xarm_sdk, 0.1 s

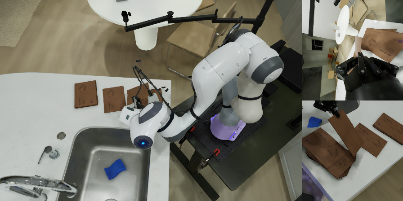R 387 -300 156, -43 -75 -51, -2 57 -82, 2. Camera 681 196 1039, -33 -44 -84, -81 59 1
arm.set_servo_cartesian([387.5, -299.8, 156.0, -122.0, -15.0, 159.3])
arm.set_gripper_position(19)

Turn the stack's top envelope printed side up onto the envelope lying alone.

arm.set_servo_cartesian([421.6, -348.2, 157.9, -121.9, -22.4, 165.1])
arm.set_gripper_position(0)
